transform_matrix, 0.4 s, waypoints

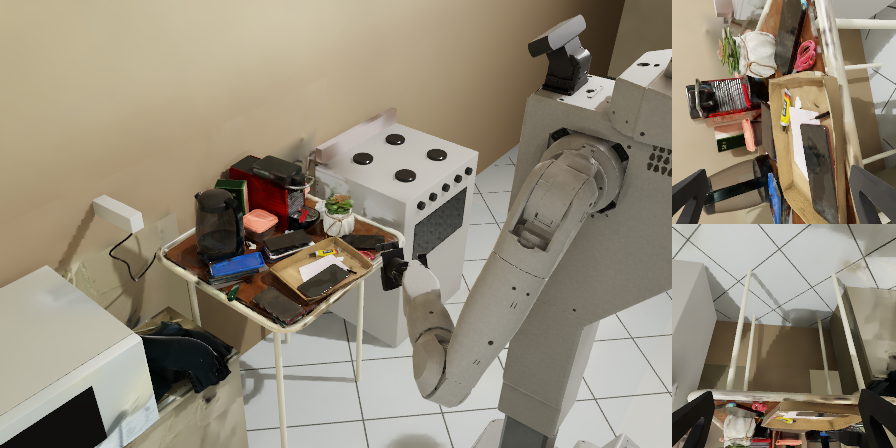R 256 -130 111, 49 5 -87, -10 100 0, 90. L 532 -26 133, 80 -46 -40, -35 19 -92, 89. Base. Head 0 33. Camera -322 1295 1337, 50 -65 -56, -79 -61 0
right matrix: -0.866 -0.098 0.490 0.256 -0.083 0.995 0.052 -0.130 -0.493 0.005 -0.870 0.111; gripper: 0.090
left matrix: -0.493 -0.348 0.797 0.532 -0.870 0.190 -0.455 -0.026 0.007 -0.918 -0.397 0.133; gripper: 0.089
base: 0.000 0.000 0.000
head: 0.000 0.581

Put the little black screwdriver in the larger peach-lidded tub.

right matrix: -0.872 -0.097 0.480 0.256 -0.080 0.995 0.056 -0.129 -0.483 0.011 -0.876 0.134; gripper: 0.089
left matrix: -0.494 -0.350 0.796 0.531 -0.869 0.180 -0.460 -0.026 0.018 -0.919 -0.394 0.155
